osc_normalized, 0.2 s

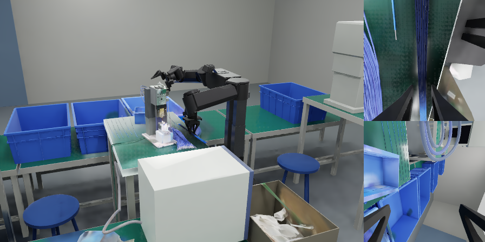R 364 -239 240, 93 1 -37, 37 0 93, 99. L 230 82 13, 2 1 -100, -99 -13 -2, 26. Camera 891 1754 739, -32 -88 -34, -94 34 0

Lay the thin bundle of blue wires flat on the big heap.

[0.000, 0.000, 0.000, 0.000, 0.000, 0.000, -0.98, -0.005, 0.000, 0.012, -0.002, 0.005, -0.004, 1.00]
